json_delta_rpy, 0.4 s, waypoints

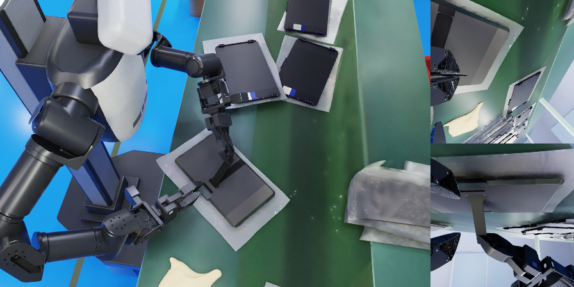R 275 -131 82, 64 73 -24, 16 18 97, 52. L 358 -24 106, 37 -82 -45, -51 -58 64, 3. Camera 404 -660 1242, -7 52 -85, 99 14 0

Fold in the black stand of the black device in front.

{"right": {"rotation": {"roll": -0.1, "pitch": 0.0, "yaw": 0.0}}, "left": {"position": {"x": 16.2, "y": 17.4, "z": -5.2}, "rotation": {"roll": -10.0, "pitch": 8.5, "yaw": -0.3}, "grip": 0.00}}
